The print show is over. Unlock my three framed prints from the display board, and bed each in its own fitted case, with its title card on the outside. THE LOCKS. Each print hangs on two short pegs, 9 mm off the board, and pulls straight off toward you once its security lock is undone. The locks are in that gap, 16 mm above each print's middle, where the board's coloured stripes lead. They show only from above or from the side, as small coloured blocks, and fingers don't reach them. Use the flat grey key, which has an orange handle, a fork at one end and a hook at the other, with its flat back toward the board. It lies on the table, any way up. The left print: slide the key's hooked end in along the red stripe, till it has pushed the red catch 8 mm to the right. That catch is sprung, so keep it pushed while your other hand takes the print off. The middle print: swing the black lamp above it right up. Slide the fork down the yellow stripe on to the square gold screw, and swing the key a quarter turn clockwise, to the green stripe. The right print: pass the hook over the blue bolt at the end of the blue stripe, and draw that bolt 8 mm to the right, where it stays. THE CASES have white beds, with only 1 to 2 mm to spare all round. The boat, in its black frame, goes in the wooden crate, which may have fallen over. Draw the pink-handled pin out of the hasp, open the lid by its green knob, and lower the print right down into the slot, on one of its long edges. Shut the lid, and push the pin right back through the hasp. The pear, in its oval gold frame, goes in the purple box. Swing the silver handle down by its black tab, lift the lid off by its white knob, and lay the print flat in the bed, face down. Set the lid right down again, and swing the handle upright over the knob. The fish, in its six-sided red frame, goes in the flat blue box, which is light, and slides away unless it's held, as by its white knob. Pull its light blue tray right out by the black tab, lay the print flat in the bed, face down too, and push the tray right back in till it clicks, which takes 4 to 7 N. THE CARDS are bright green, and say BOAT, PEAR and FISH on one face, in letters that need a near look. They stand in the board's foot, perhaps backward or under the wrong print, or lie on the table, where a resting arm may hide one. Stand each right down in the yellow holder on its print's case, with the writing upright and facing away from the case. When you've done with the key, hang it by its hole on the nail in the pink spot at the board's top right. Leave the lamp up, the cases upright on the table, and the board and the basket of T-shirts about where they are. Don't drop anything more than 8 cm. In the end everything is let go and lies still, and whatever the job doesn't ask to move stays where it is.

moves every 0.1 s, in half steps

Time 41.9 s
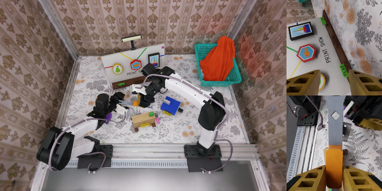C561 R490688336442577473489526596018 L466710364553543573474590465036

R494560425513510456490 L502458580525522467500
R487574442515512456490 L502448584529520469500
R480580452518514460490 L503438593531518470500
R484562482517516471490 L504440565528514477500
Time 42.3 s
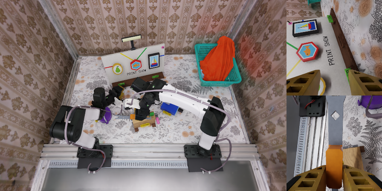C561 R486693321456586475490523597018 L464711377562534571483594470036

R475566491518516475490 L498448563522510479500
R466578492518516475490 L495458566520510480500
R454592484518514473490 L487472584514508478500
R464590488515510476490 L488476562512504483500
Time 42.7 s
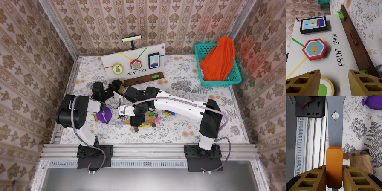C561 R481697315461590480492518598018 L464709388567525570489597476036

R460596496514512478490 L494472532510504487500
R455596504516512479490 L499470508509502491500
R445606500518512479490 L497476507506500492500
R453590501514510482490 L494480508505498493500
